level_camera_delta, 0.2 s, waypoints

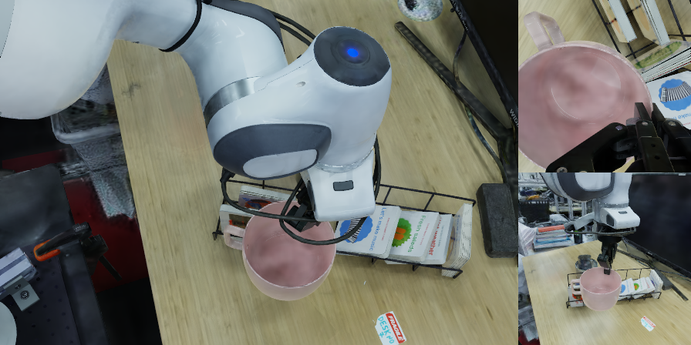R 79 764 328, -1 100 -1, 62 1 78, 7. Camera 957, 0 89 46, 100 0 0

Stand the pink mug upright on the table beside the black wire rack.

R508522471501501499493
